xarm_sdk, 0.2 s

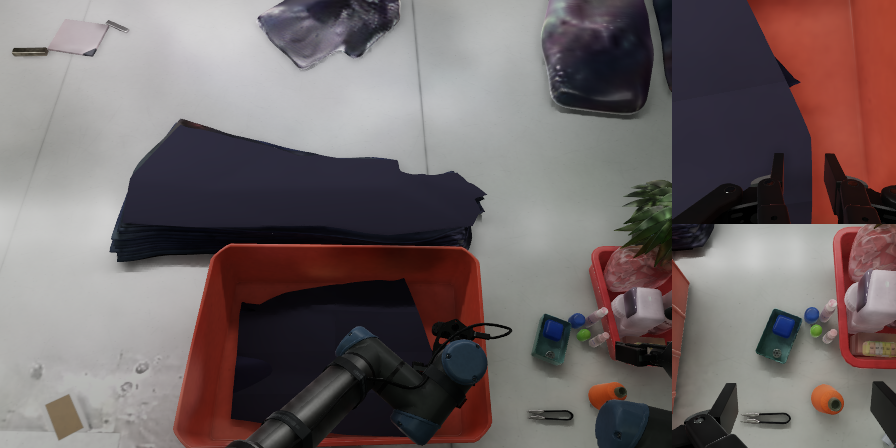R 420 -488 344, 41 3 -91, 6 -100 0, 88. L 400 -163 82, 12 -2 -99, -13 -99 0, 30. Camera 146 52 1277, 47 3 -88, 6 -100 0
right.set_servo_cartesian([419.6, -487.5, 343.9, -179.9, -24.5, 3.1])
right.set_gripper_position(850)
left.set_servo_cartesian([399.6, -162.7, 82.3, 179.7, -7.0, -7.4])
left.set_gripper_position(289)

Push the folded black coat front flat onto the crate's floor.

right.set_servo_cartesian([419.4, -487.4, 343.8, -180.0, -24.5, 3.2])
right.set_gripper_position(846)
left.set_servo_cartesian([399.4, -157.7, 140.7, 179.6, -7.2, -7.3])
left.set_gripper_position(290)
